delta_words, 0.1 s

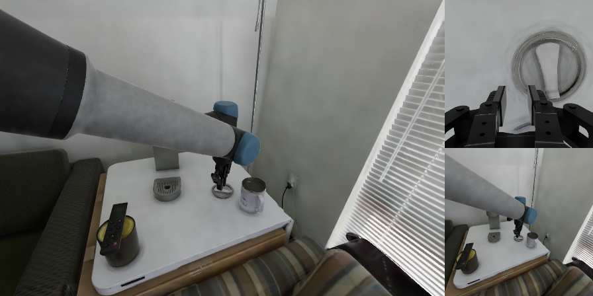R 17 443 563, -1 100 0, 43 0 90, 22. Camera 521, 2 46 89, 100 -4 0

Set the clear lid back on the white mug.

R left 5 down 14 away 3 tipaway 0 close 1
